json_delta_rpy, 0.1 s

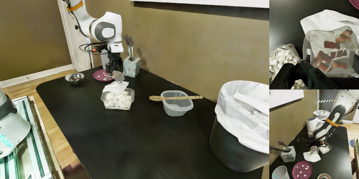R 538 144 118, -2 -1 -100, 91 41 -2, 70. Camera 137 -496 519, 56 61 -56, 76 -65 5

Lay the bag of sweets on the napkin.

{"arm": {"position": {"x": 0.5, "y": 1.8, "z": -14.2}, "rotation": {"roll": 0.2, "pitch": 0.0, "yaw": 0.1}, "grip": 0.35}}
